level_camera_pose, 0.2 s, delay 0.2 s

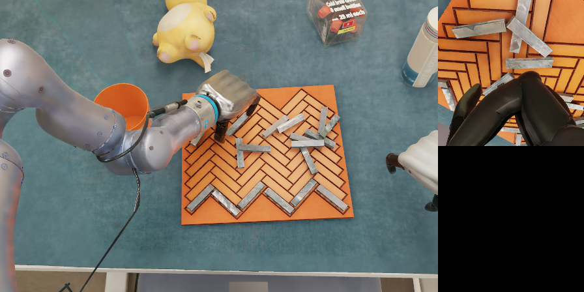R 272 776 292, -28 94 -21, -60 0 80, 72, tips -38 85 122, -51 143 130, -52 80 88, -62 79 67, -76 79 55. L -21 809 437, 18 95 -25, 66 7 75, 71, tips 23 83 127, 39 142 134, 41 76 89, 54 80 72, 68 78 57. Camera 862, -6 90 44, 100 6 0
R568694323472594479440500580072t500500500i500500500m500500500r500500500l500500500 L495702359518595475566507575071t500500500i500500500m500500500r500500500l500500500

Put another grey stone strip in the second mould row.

R568694323472594479440500580077t500501499i500499500 L496704365513597478565509575077
